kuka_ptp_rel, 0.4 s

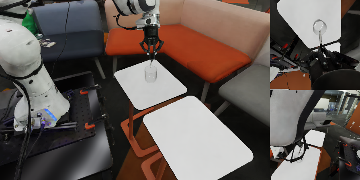R joints 32 32 -11 -110 -14 126 139, 542 152 208, -11 -35 -93, 95 -32 0, 18. Camera 221 -540 703, 21 68 -70, 94 -34 -5

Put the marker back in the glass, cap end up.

PTP_REL {A1 -0.10, A2 4.48, A3 0.32, A4 1.90, A5 0.38, A6 2.43, A7 0.71}
GRIP(0.0)
